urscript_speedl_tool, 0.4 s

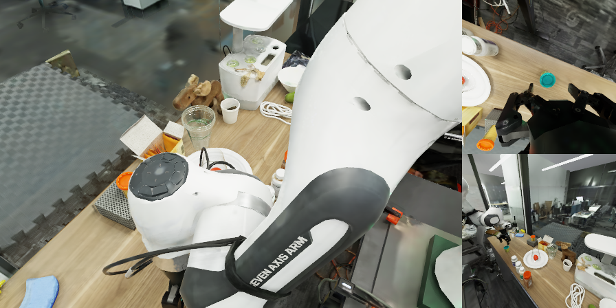R -83 621 210, 0 100 -1, -19 -1 -98, 83. Camera 723, 0 75 66, 100 0 0

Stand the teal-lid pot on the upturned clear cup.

speedl(in_tool([0.000, 0.001, 0.001, 0.00, 0.00, 0.00]), a=5)
rq_move(0)
